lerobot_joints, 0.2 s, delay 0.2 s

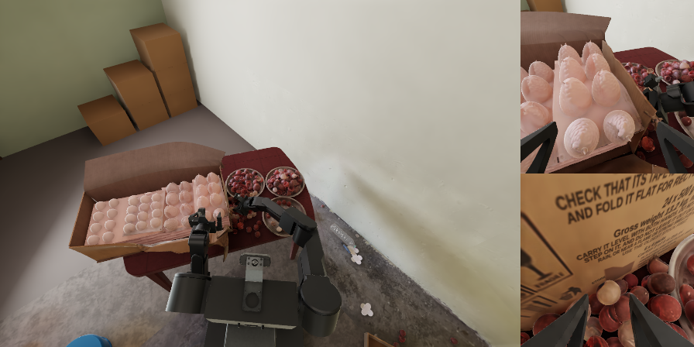R joints -61 2 80 -47 -55 30 20, 529 161 78, 17 79 -58, 98 -22 -2, 41. L joints 7 -8 7 142 9 3 -80, 364 247 284, 93 2 -36, 3 -100 1, 99. Camera -110 -20 1204, 63 4 -78, 7 -100 1
{"right_j1.pos": -60.6, "right_j2.pos": 1.7, "right_j3.pos": 80.1, "right_j4.pos": -47.3, "right_j5.pos": -55.2, "right_j6.pos": 30.3, "right_j7.pos": 20.5, "right_grip.pos": 41, "left_j1.pos": 6.6, "left_j2.pos": -8.3, "left_j3.pos": 6.9, "left_j4.pos": 141.8, "left_j5.pos": 9.4, "left_j6.pos": 3.3, "left_j7.pos": -79.8, "left_grip.pos": 99}

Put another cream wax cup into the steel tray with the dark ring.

{"right_j1.pos": -61.2, "right_j2.pos": -0.4, "right_j3.pos": 80.1, "right_j4.pos": -44.2, "right_j5.pos": -53.8, "right_j6.pos": 31.8, "right_j7.pos": 18.6, "right_grip.pos": 42, "left_j1.pos": 6.6, "left_j2.pos": -8.3, "left_j3.pos": 6.9, "left_j4.pos": 141.8, "left_j5.pos": 9.4, "left_j6.pos": 3.3, "left_j7.pos": -79.8, "left_grip.pos": 99}
